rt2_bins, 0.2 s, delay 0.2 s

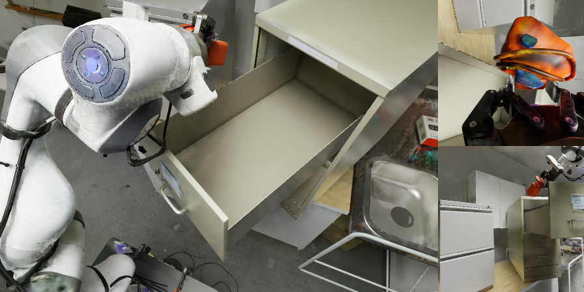R 518 -124 785, 85 11 -52, 52 -2 85, 56. Camera 98 -350 1105, 52 25 -81, 43 -90 -1

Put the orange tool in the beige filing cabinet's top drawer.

0 126 114 111 134 143 122 205
